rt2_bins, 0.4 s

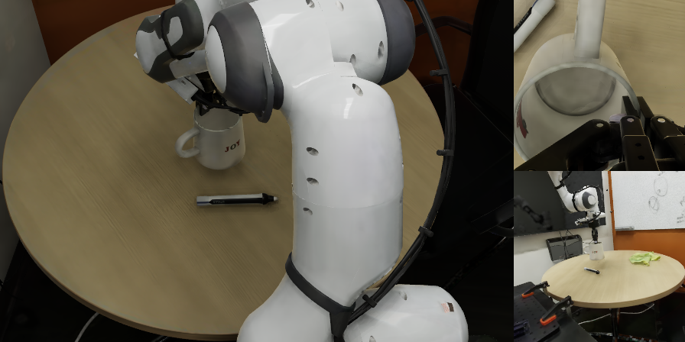R 614 179 158, 7 6 -100, 75 66 9, 6. Camera -371 120 1168, 63 -3 -77, -5 -100 0

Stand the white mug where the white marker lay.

0 138 144 112 127 127 95 254
